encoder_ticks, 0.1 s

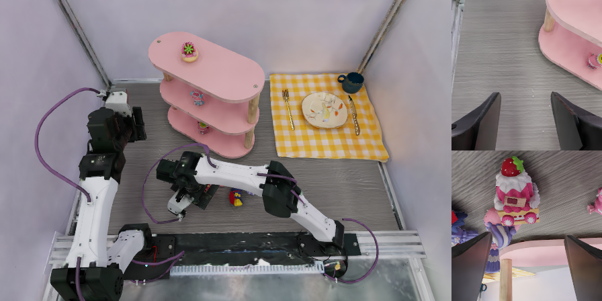R joints 71 135 124 -77 11 -76, 207 111 75, 19 -2 -98, 53 85 8, 78. L joints 2 54 58 -26 0 2, 318 316 279, 92 2 -38, 1 -100 -3, 55. Camera -174 26 955, 50 0 -87, -1 -100 -1
2858,3589,3459,1177,2174,1182,78,2065,2664,2704,1756,2051,2070,55

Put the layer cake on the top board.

2867,3604,3485,1124,2167,1157,77,2065,2664,2704,1756,2051,2070,55
